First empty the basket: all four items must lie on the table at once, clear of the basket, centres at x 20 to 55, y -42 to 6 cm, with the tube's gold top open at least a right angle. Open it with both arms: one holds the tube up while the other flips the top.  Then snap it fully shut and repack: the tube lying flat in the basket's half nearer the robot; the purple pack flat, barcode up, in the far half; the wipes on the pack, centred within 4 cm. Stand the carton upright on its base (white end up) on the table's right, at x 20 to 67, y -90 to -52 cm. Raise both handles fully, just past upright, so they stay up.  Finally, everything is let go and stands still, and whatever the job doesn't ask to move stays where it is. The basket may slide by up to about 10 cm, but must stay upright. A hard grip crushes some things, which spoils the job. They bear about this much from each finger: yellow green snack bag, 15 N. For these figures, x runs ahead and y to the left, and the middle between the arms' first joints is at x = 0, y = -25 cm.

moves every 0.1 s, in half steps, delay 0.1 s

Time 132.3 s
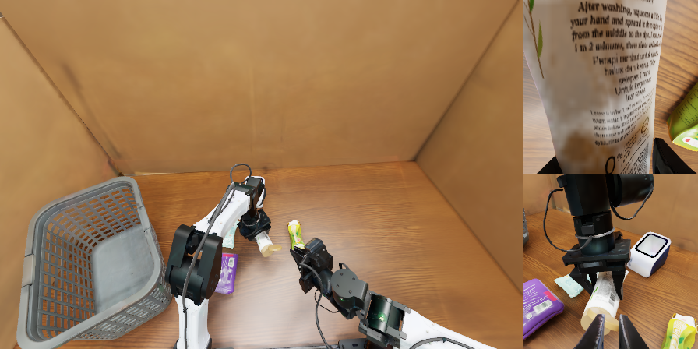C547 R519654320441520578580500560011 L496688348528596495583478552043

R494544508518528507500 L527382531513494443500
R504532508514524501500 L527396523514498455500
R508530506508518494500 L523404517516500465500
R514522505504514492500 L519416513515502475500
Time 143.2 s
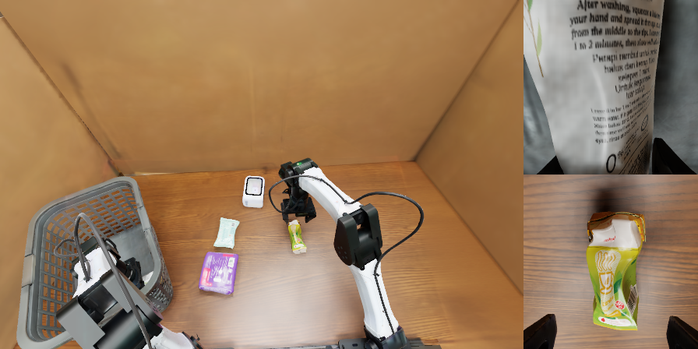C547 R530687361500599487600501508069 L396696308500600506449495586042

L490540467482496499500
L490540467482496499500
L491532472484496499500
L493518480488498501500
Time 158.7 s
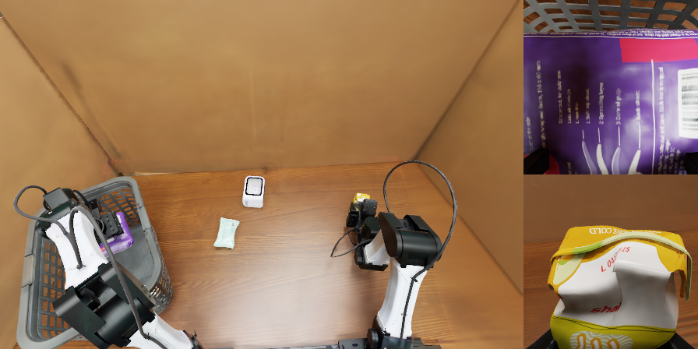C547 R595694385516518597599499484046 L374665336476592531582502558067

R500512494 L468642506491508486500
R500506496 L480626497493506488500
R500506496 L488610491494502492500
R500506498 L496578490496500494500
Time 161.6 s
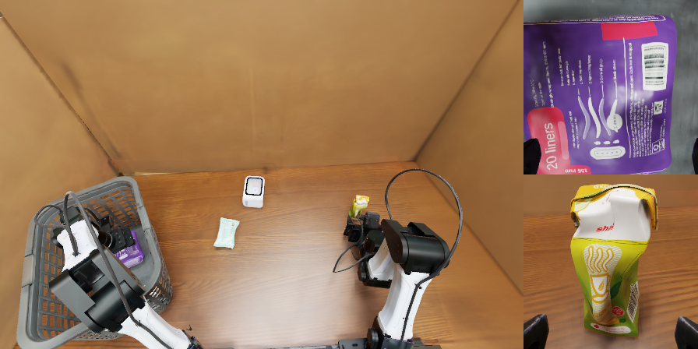C547 R594696369515528595599499485079 L374683334488596524583497555091

R492392454490500502500 L521310481515486525500
R493386470500500500500 L525320481513486523500
R495420484502500500500 L531328481513488521500
R496434498506500500500 L537330482513488521500
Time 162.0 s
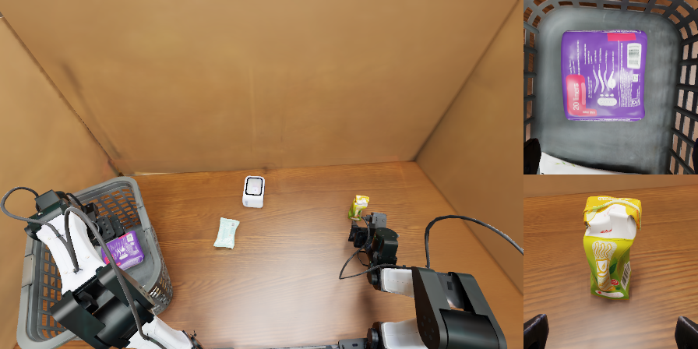C547 R592687359514542590599499485079 L378658330480594527580499560091

R498448510508500500500 L560340493513496521500
R499450516512500501500 L580350504513500519500
R499452520514500501500 L603382523511510515500
R499454520512500501500 L614408535511514513500
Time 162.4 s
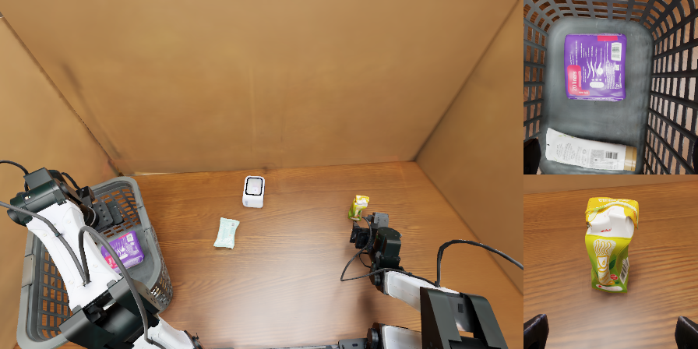C547 R592685357514544588599498485079 L388638330477593530581501558091

R499456520512500501500 L624438544510518508500
R499454520514498501500 L626452546510520506500
R499464514512500501500 L624462544508520504500
R498478508508500500500 L624466542508520502500
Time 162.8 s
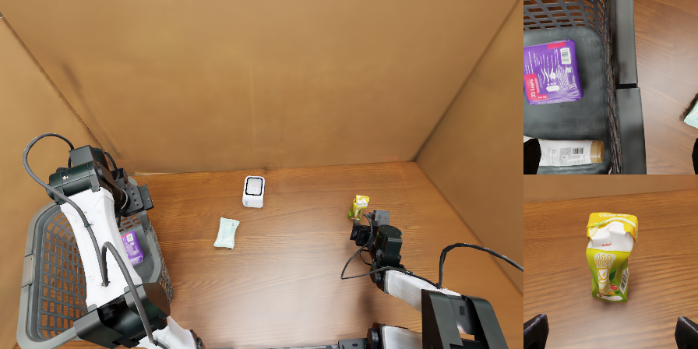C547 R592681358514542590599499485079 L409633340482592535590501544091

R500488506 L620482540508522502500
R500490504 L618498540506522502500
R500496502 L609530533502524502500
L601556525496524502500
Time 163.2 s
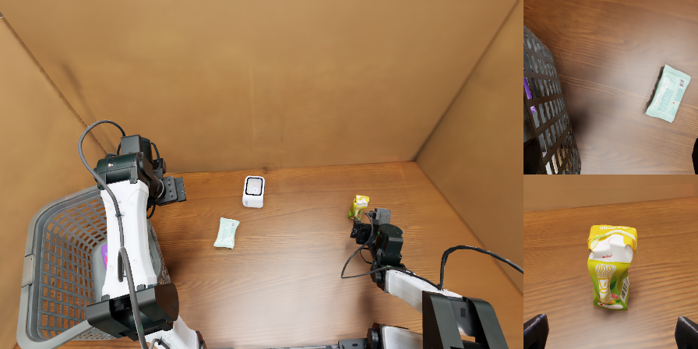C547 R592680359514540591599499485079 L430635350490592538596499528091

L584578512494522502500
L574584506494522502500
L564590497492522504500
L562592497494524504500
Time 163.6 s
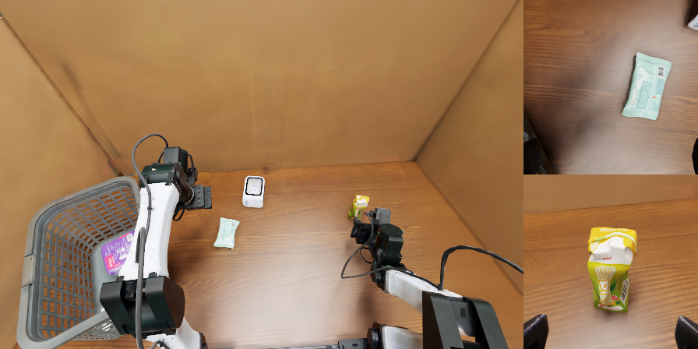C547 R592679359514539591599499485079 L444652355497594533599499514091

L562594497494528504500
L560598497492528502500
L556598499492526502500
L552608500490524502500
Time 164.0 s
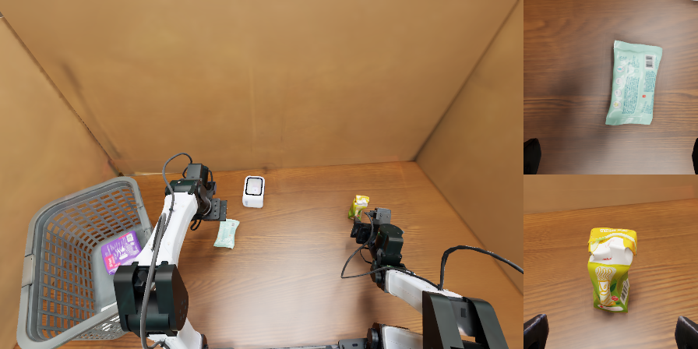C547 R592679359514539591599499485079 L453670357500595531600500501091

L538602494490518502500
L525586489492512502500
L514556491496508502500
L512536493498506500500
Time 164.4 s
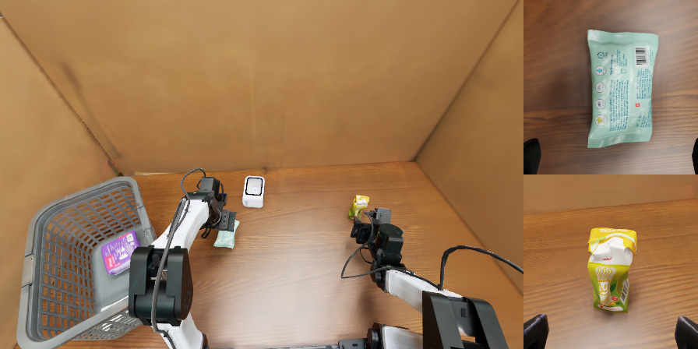C547 R592679359514539591599499485079 L457687357502596527600500493091

L512518493
L512508493
L512502495
L510502496
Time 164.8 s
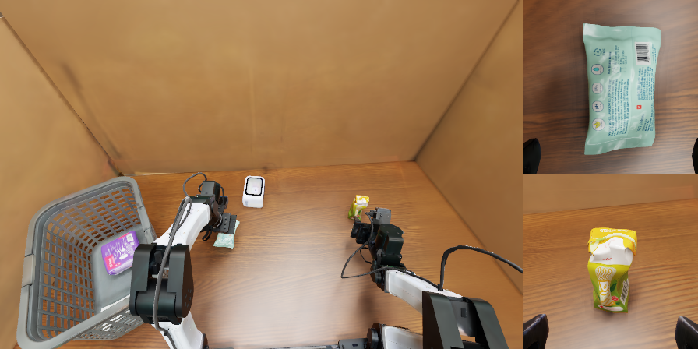C547 R592679359514539591599499485079 L458690357503596526600499492091

L510502496
L508502496
L506500496
hold
hold
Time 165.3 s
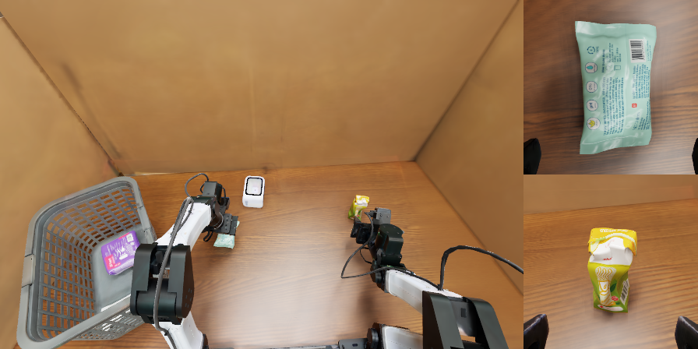C547 R592679359514539591599499485079 L459690356503597526600499491091

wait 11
L500506504
L500516506500498502500
L501542512498494502500
L501570514496492502500
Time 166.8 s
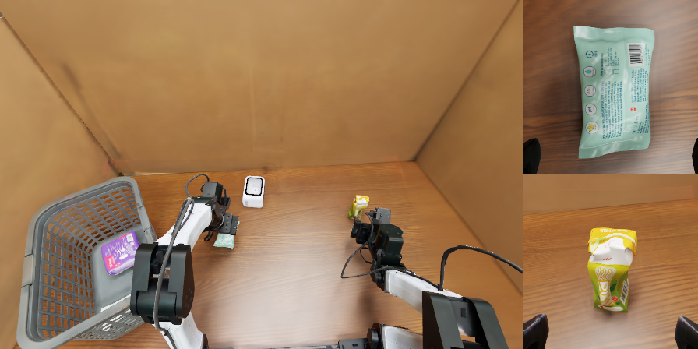C547 R592679359514539591599499485079 L459691357503596528600499490091

L499592514492490502500
L496600506490490502500
L496584506492490502500
L496570504492492502500
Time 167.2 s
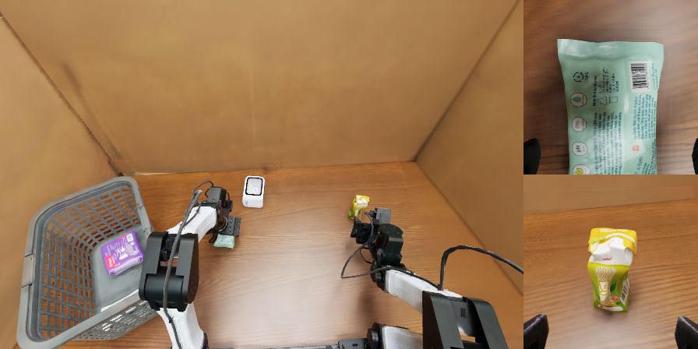C547 R592679359514539591599499485079 L460702361503596529600499492091

L496552502492494502500
L494540500494494502500
L494528498494496502495
L494524496494496502495
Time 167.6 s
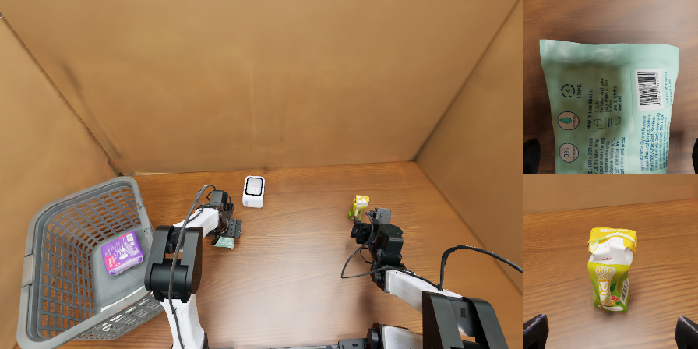C547 R592679359514539591599499485079 L460708362503596528600499493090

L494522494494496502492
L494522494494496502492
L494520496494496502492
L494520496494496502492
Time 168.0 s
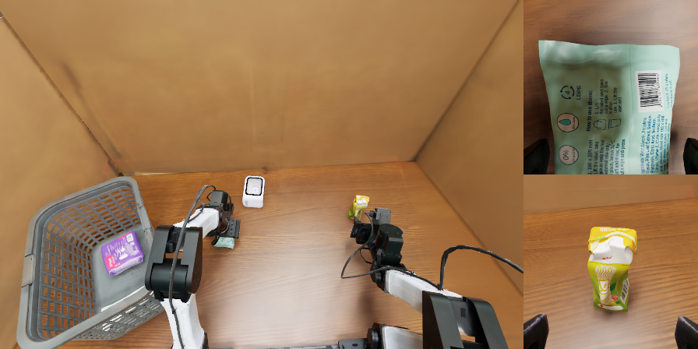C547 R592679359514539591599499485079 L460708362503596528600499493079

L494516496496496502492
L494506500498496502492
L496502500500496502492
L498502502500498500492
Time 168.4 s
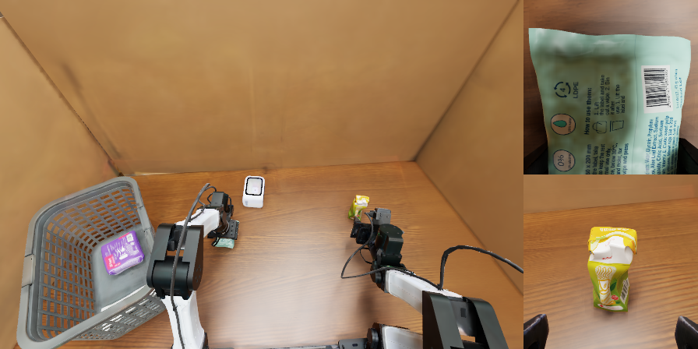C547 R592679359514539591599499485079 L460710362502597526600499494068

L498500500500498500492
L498500500500500500492
L500500500500500500492
L500500500500500500495
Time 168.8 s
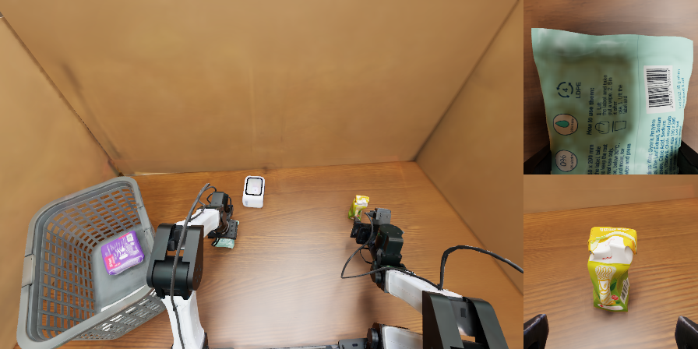C547 R592679359514539591599499485079 L460710362502597526600499495063

L500500500500500500495
L500500500500500500506
hold
hold
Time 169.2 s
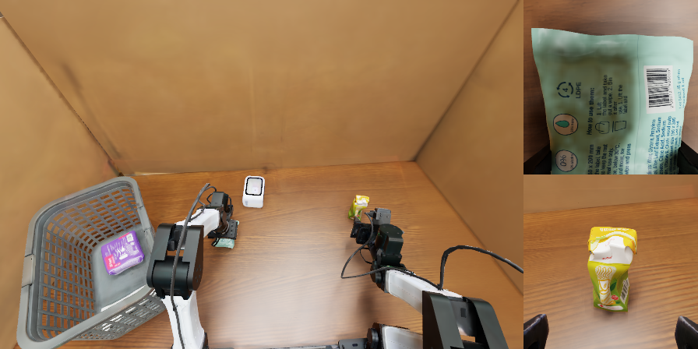C547 R592679359514539591599499485079 L460710362502597526600499495063

hold
L500488500
L500476500
L500440500
L500404504
L495362512510500500500
L493326530520498499500
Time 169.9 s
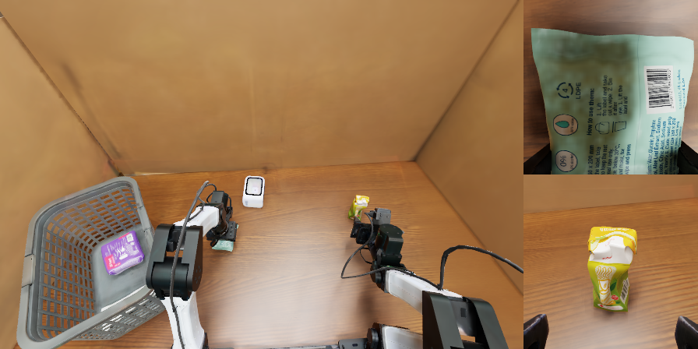C547 R592679359514539591599499485079 L459707357501599516600500495063

L481308531528492499500
L471310521530488499500
L458320506528482501500
L448326500528480501500
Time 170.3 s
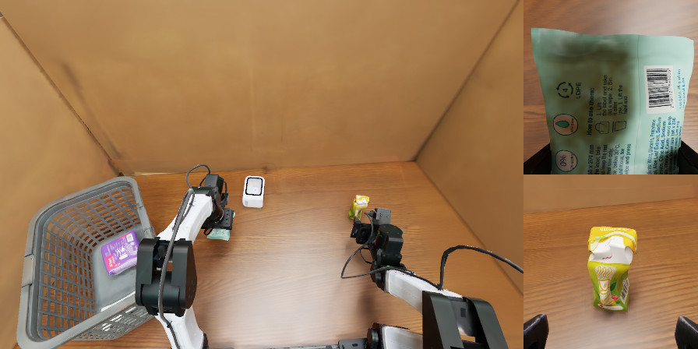C547 R592679359514539591599499485079 L458684357501598521600500498063

L444328497528478501500
L444326493528478501500
L446326491528478501500
L447326487528478503500
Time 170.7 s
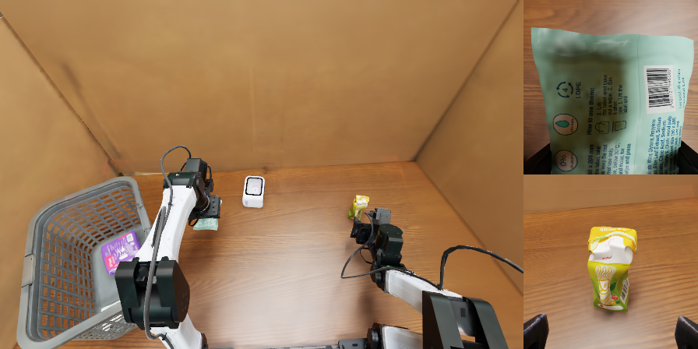C547 R592679359514539591599499485079 L449662355497597526600500509063

L443330481528478503500
L437334477528476503500
L422354466530474505500
L410374464532472508500
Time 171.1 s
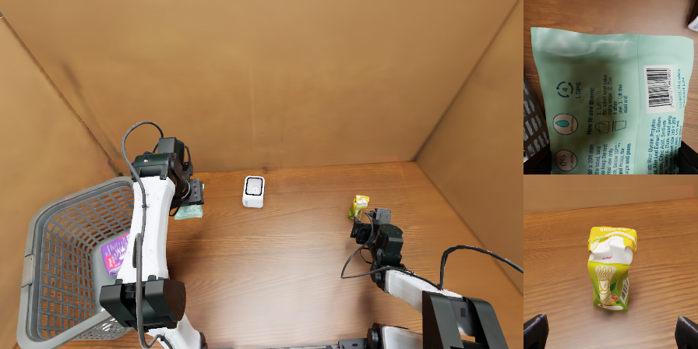C547 R592679359514539591599499485079 L440638352493594535598500521063

L396408449528470509500
L389414437529470513500
L383430428525470515500
L384446420517474515500
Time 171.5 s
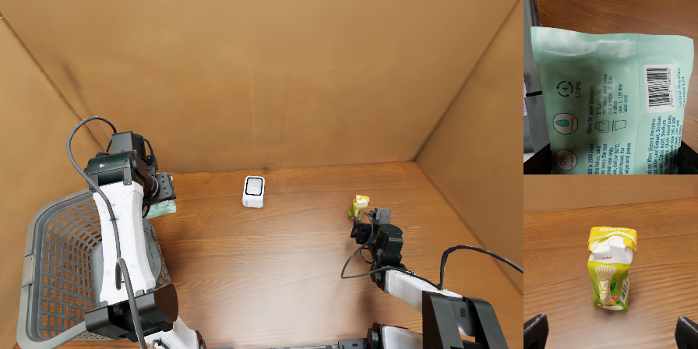C547 R592679359514539591599499485079 L421627346482589543592500540063

L386470420507476512500
L387482427504478510500
L391498433498480506500
L395510441492484500500
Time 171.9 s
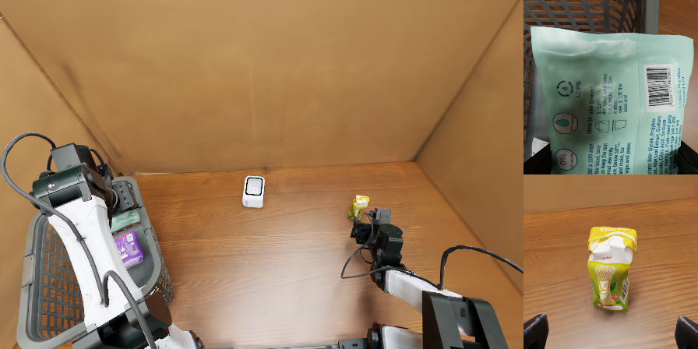C547 R592679359514539591599499485079 L399624334469586540582503557063

L406546465488492491500
L417574484487498487500
L444594503492506490500
L463610514494510490500
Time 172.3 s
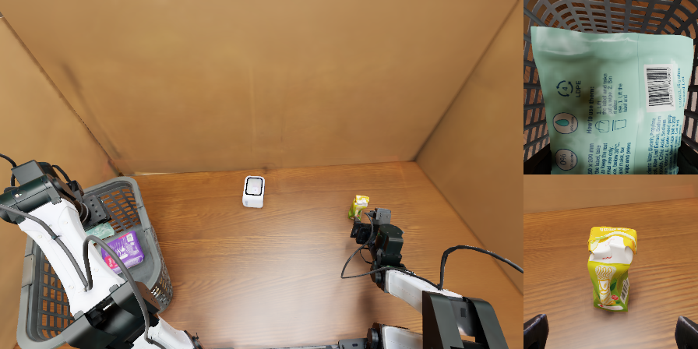C547 R592679359514539591599499485079 L382634328468590530575505565063

L479620519495514488500
L483622519495514488500
L483624521495514488500
L481626521495514488500
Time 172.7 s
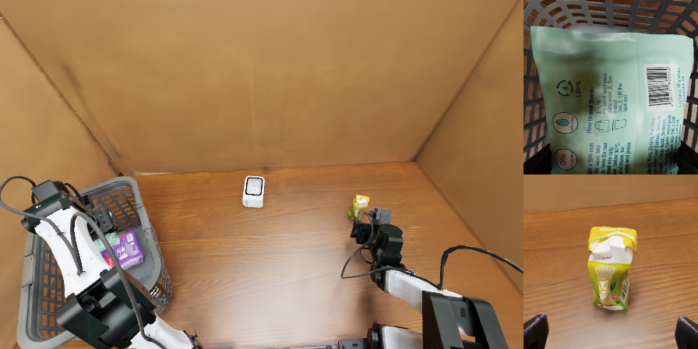C547 R592679359514539591599499485079 L376656332474593527578504562063

L475622521495516486500
L469618519493518484500
L479602511497514488500
L492586506500512494500
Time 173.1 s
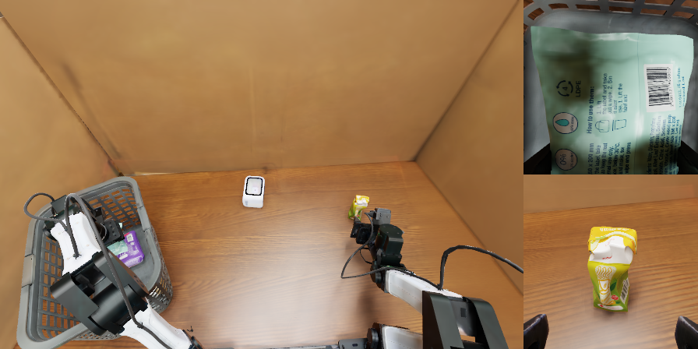C547 R592679359514539591599499485079 L371678336482596523581502558063

L504552500504508496500
L506534500504506496500
L506520500504506496500
L504514500502504498500
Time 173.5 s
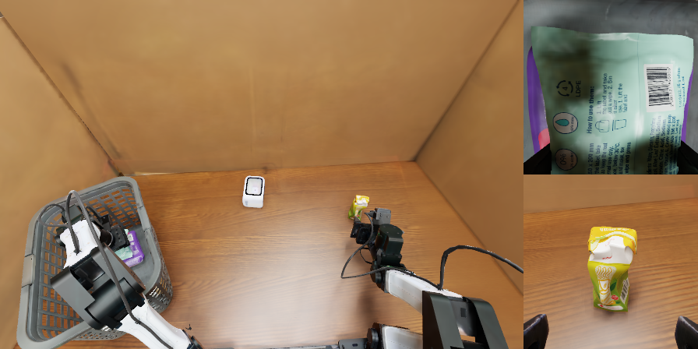C547 R592679359514539591599499485079 L370688336483596523583501556063

L504508498
hold
hold
hold
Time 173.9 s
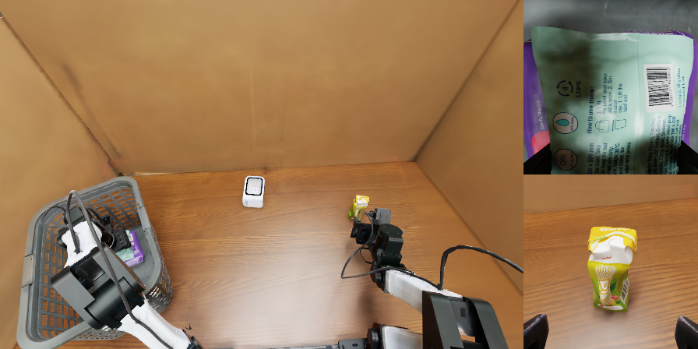C547 R592679359514539591599499485079 L370690336484596523583501556063

hold
hold
hold
hold
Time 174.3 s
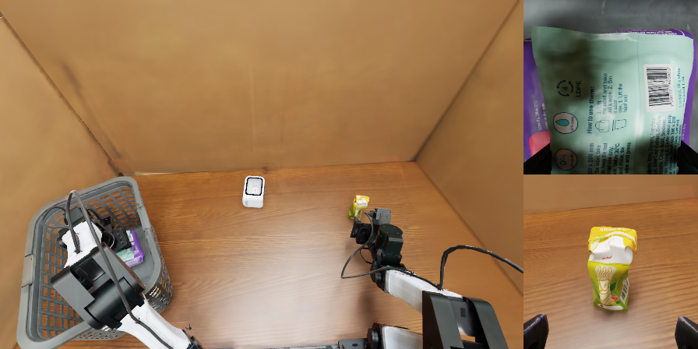C547 R592679359514539591599499485079 L371690336484596523583500555063

L500496500
L500496500
L500496502
L498494500502500500522
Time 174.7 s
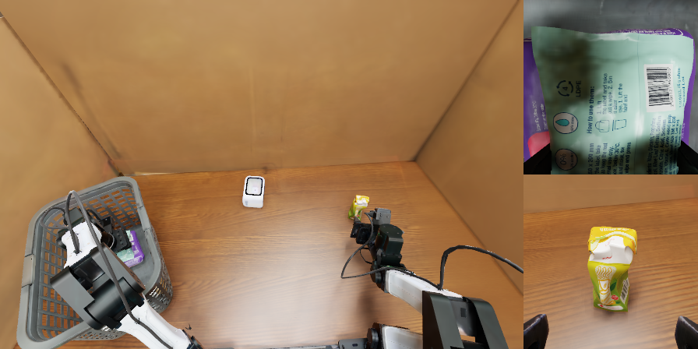C547 R592679359514539591599499485079 L371690336485596524584499555063

L498494500502500500522
L498492500502500500512
L500490502
L500478502
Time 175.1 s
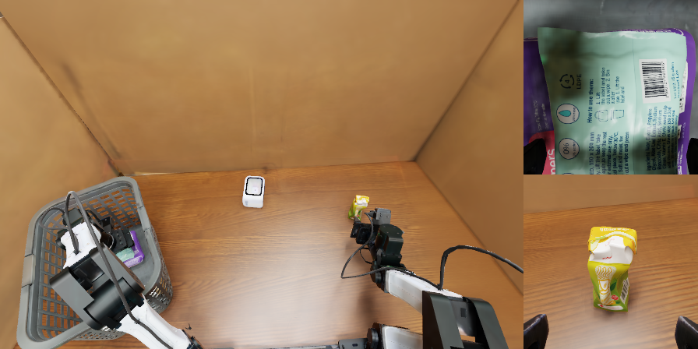C547 R592679359514539591599499485079 L371690336485596524584499555085

L498468502
L498436502
L490400510506498506500
L485370513513490519500
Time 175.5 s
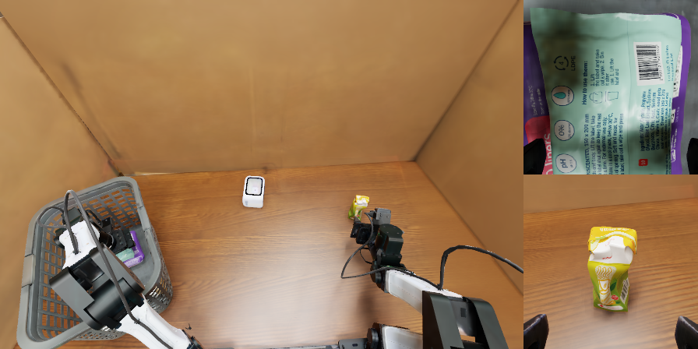C547 R592679359514539591599499485079 L372688334489597522584497555085

L485352511521482527500
L494344506526472533495
L492340506530464539495
L497348512532458542492
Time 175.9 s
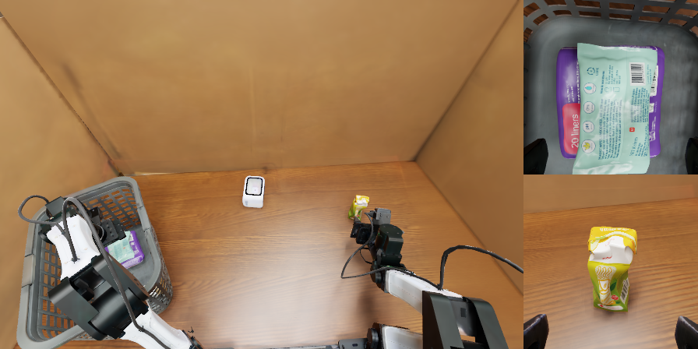C547 R592679359514539591599499485079 L370669335477593530579500561082

L509368514528456537492
L515386519525454531492
L513390523525452531492
L512390539528450533492
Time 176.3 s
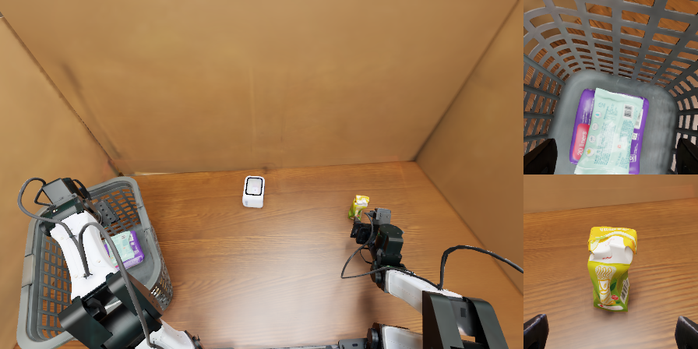C547 R592679359514539591599499485079 L372649340454580538567504574070

L510378553532448538492
L514394575532454536492
L516424593529458531492
L513474599517464521492
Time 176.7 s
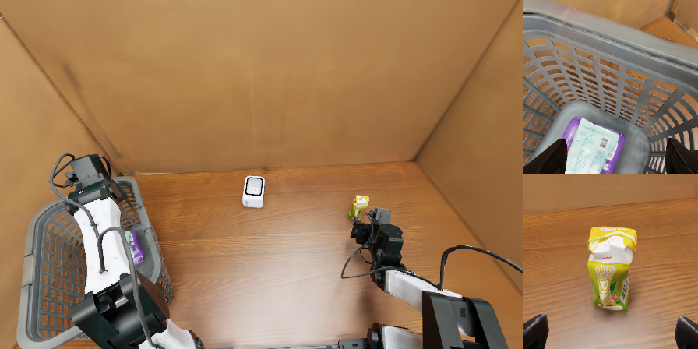C547 R592679359514539591599499485079 L376635352435565539553503584057

L513506599511468515492
L508504578509472512492
L509490562511476515492
L504478540511480513492
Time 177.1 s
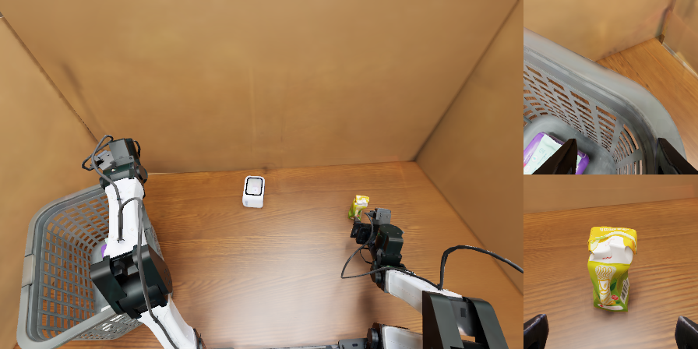C547 R592679359514539591599499485079 L380638369428560535545502589045

L503478526510484510495
L501482514506488508500
L502486506504490506500
L502488504502492506500
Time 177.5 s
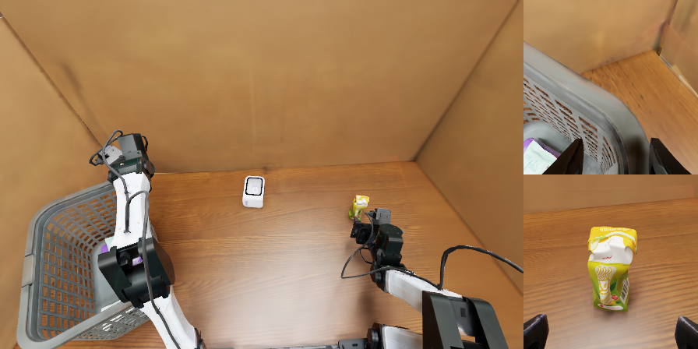C547 R592679359514539591599499485079 L380637373425557533541501591038

L502488504502494504500
L504488506502494504500
L504488506502494504500
L504492504502496504500
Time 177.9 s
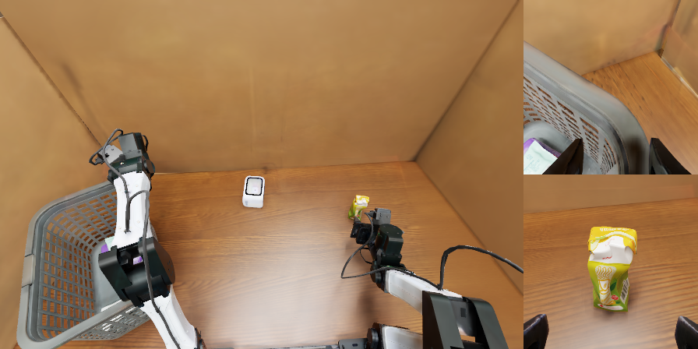C547 R592679359514539591599499485079 L380636373424556532539501592038

L502496502
hold
hold
hold
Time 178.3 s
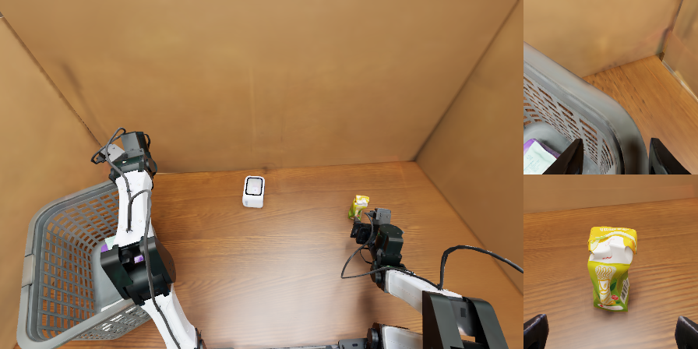C547 R592679359514539591599499485079 L380635374422555531538501593038

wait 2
L502506502
L504514504
L506528504
L508546502
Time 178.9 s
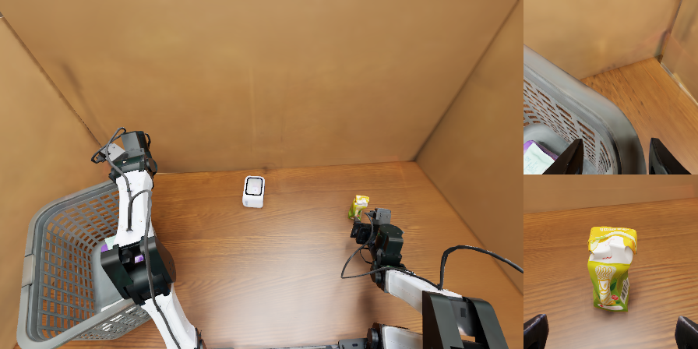C547 R592679359514539591599499485079 L380635375422553532538500592038

L506558496
L504550492
L503534488
L505522486
